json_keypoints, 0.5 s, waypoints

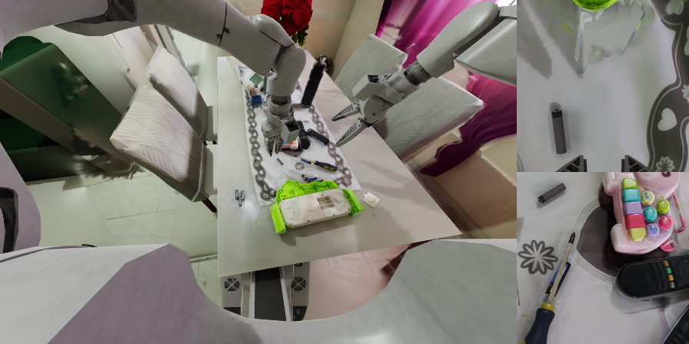R 487 -291 173, 17 35 -92, 98 -13 14, 119. L 446 -41 101, 0 0 -100, -44 90 0, 22. Base. Head 0 58. Camera 47 24 588, 52 0 -85, -1 -100 -1
{"right": {"points": [466.2, -333.2, 283.0, 418.9, -282.1, 163.1, 555.2, -300.1, 182.0]}, "left": {"points": [445.6, -41.4, 221.4, 437.0, -22.0, 101.4, 455.3, -59.7, 101.3]}, "base": [0.0, 0.0, 0.000], "head": [0.000, 1.007]}

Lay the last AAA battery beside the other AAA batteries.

{"right": {"points": [466.4, -333.3, 282.7, 418.5, -282.3, 162.9, 555.1, -300.8, 181.1]}, "left": {"points": [468.9, -75.3, 218.9, 458.3, -54.8, 99.1, 480.5, -92.9, 98.7]}, "base": [-0.2, -0.4, 0.001]}
